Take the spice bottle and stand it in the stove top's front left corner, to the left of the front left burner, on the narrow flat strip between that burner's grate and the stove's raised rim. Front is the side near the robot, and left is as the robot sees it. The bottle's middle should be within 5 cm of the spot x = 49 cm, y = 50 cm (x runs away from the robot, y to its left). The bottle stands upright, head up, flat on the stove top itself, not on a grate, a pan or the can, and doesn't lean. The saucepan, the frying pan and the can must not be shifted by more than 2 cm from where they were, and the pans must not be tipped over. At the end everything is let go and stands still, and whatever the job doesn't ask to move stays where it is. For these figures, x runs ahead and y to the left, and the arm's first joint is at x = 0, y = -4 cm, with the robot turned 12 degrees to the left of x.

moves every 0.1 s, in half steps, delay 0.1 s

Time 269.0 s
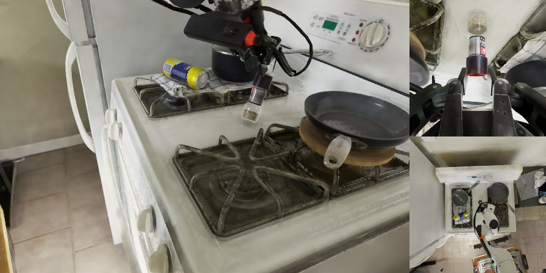C532 R533546405535586537572501431027e424458311

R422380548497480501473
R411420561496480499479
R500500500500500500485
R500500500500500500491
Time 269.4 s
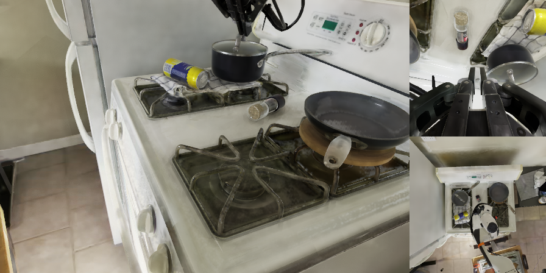C532 R524531413532586540577501437000e419456308

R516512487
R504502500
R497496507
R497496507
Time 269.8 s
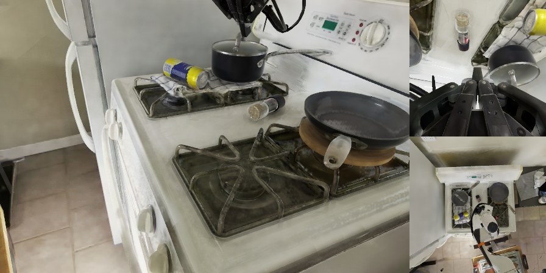C532 R526533410532586539576501435000e419456308

R507518509501498498540
R517538511501500498540
R531564515501502498540
R542584515499504497540
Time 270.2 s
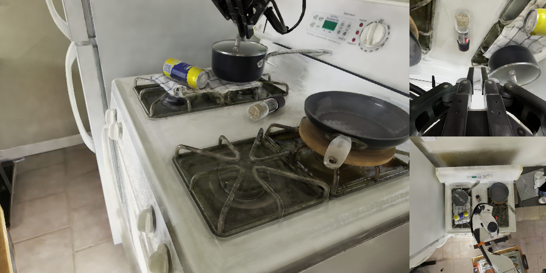C532 R527536411532586539576501435022e421457309

R542582513499504497540
R548584511501506498540
R551582512501506498534
R553580513501508498525
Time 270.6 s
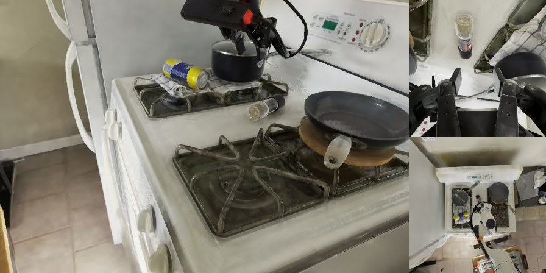C532 R532549412533587537575500433060e426460315

R543560511501506498515
R539554511501506498506
R536546512
R535542510503506499500
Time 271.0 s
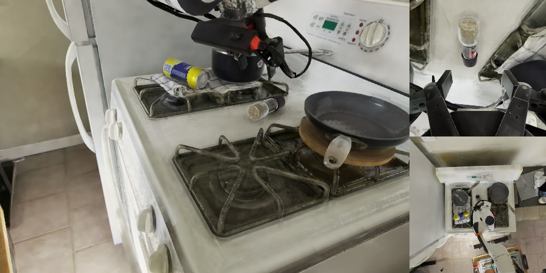C532 R537558413534587536573499432076e431464319

R531538508503506499500
R527532507503506499500
R523526507
R521522506
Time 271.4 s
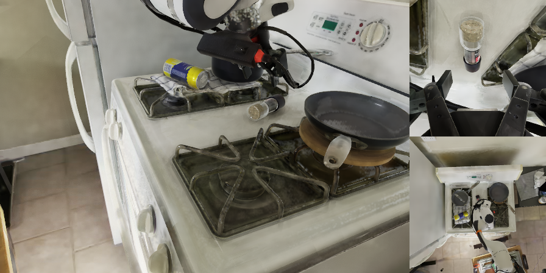C532 R540563414535587535572499431076e434466322

R519518506
R519518506
R519518506
R519520506502504501500
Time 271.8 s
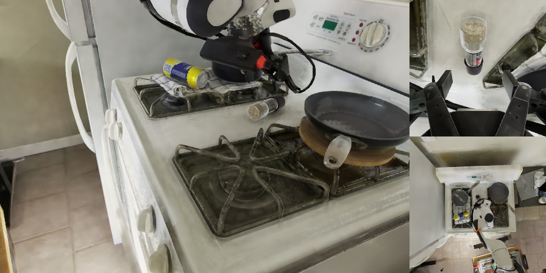C532 R542566414535587535572499431076e436467323

R515514506
R513510505
R509504504
R507502503
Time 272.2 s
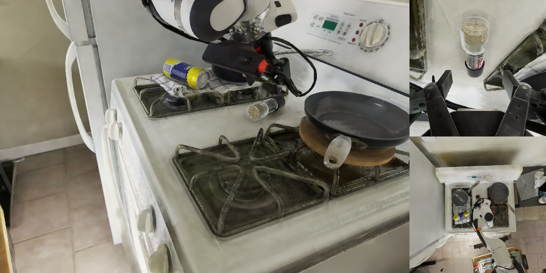C532 R543567414535587535572499430076e437468324

R507502503
R506502502
R506502502
R504502501
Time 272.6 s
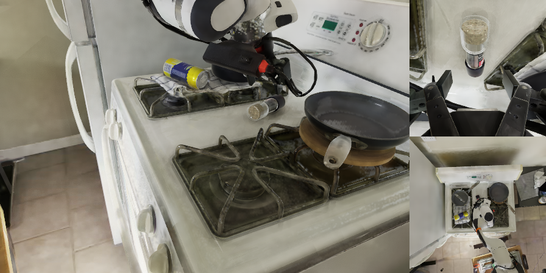C532 R543567414535587535571499430076e437469324

hold
hold
hold
hold
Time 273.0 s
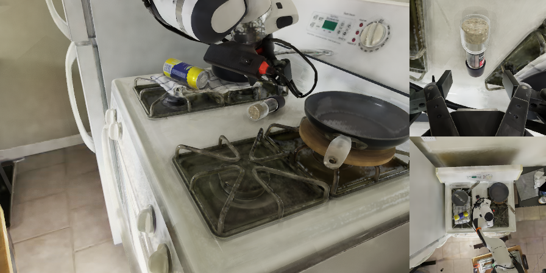C532 R544568415536587535571500429076e438470325

hold
R510514508
R519528516
R531544525500502500500
R536552529
R536552529
R531538525
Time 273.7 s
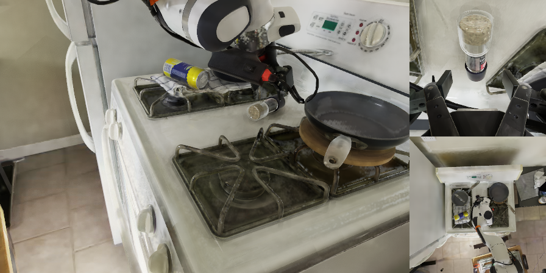C532 R547574417536587535570500429076e441473328

R526530521
R522520520
R519516516
R516514513
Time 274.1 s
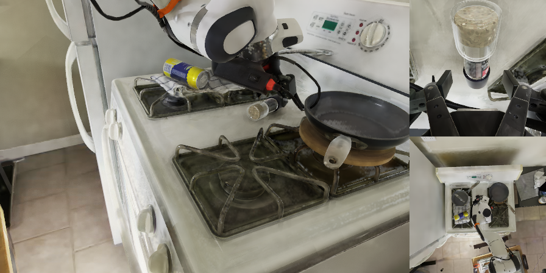C532 R550578420536587535570500429076e445478331

R514514512
R513516510
R513516510
R511512509
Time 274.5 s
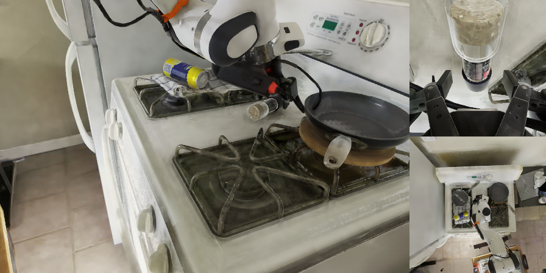C532 R552581422536587535570500429076e446480333

R510508506500502500481
R507504505502502501481
R506500502500502500484
R502500501500500500494
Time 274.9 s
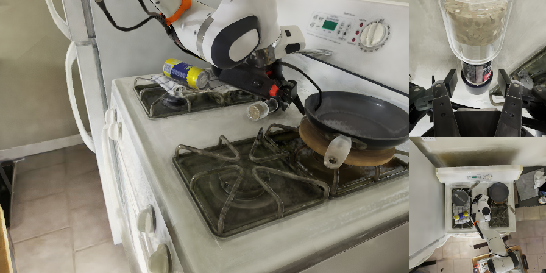C532 R553582422536587535570500428056e447481333

R502498501
hold
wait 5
R501500498500500500460
R501500498500500500460
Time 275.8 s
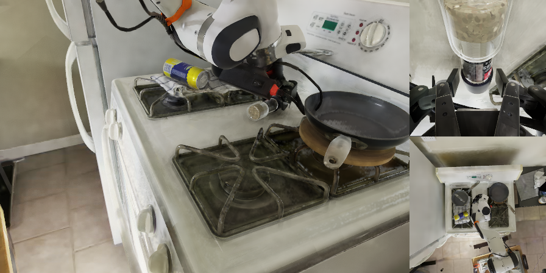C532 R553582423536586535570500428055e447481333

R501500498500500500460
R501500498500500500460
R498500499500500500460
R498500499500500500460
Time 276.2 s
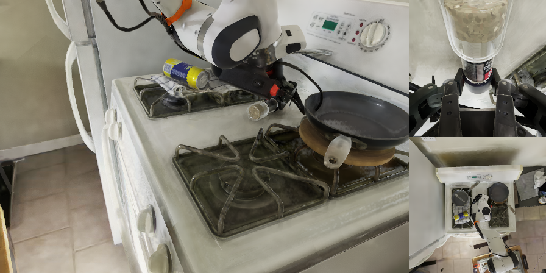C532 R553582422536586535570500428042e447481333

R498500499500500500460
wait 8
R495484496
R491468494
R470460484
R447452472
R420460457
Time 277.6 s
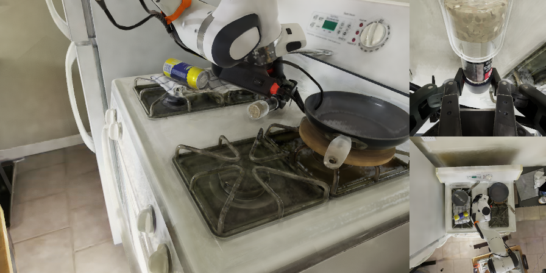C532 R552580422536586535570500428042e446479332

R402468448
R404476448
R399480444
R399482440
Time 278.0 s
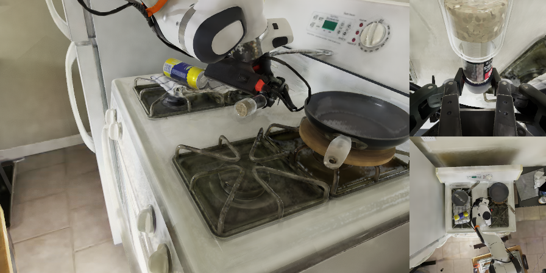C532 R541578417535587535570501428042e440472328

R404482440
R401482436
R402480439
R413480443
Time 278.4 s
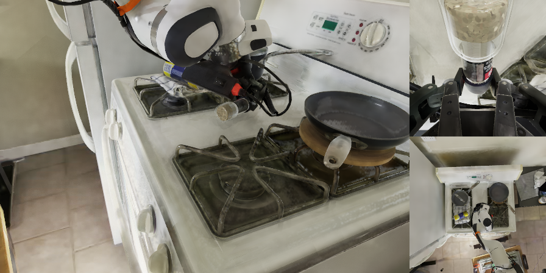C532 R529578411535587535570501428042e433466323

R421484449
R432488455
R442492462
R454492469
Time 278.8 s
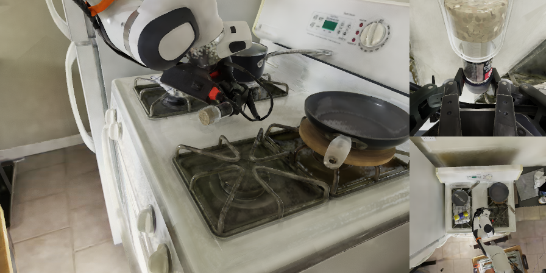C532 R519578406535587535570500428042e428462319

R467496476
R477498482
R484502487
R486502488
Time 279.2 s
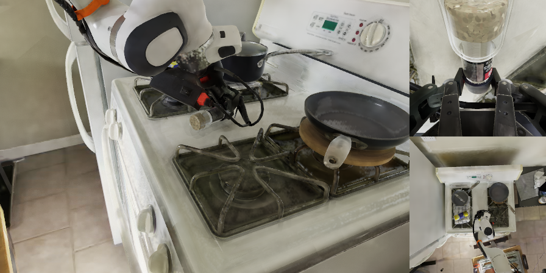C532 R516580403535587534570500428042e426461318

R489502491
R490502494
R493504497
R494500500
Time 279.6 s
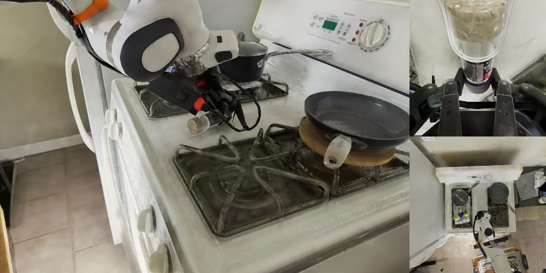C532 R515581402535587534570500428042e426461318

R496500500
R496500500
R496500500
R496500500
R496500500
R496500500
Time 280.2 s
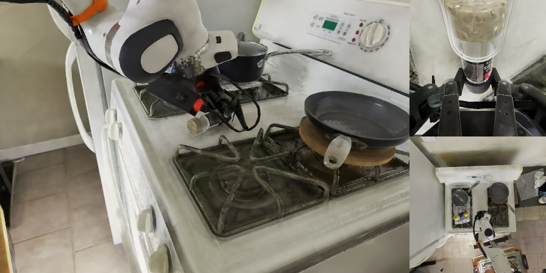C532 R515581402536587535570500428041e426461318

hold
hold
R500500496
R500500496
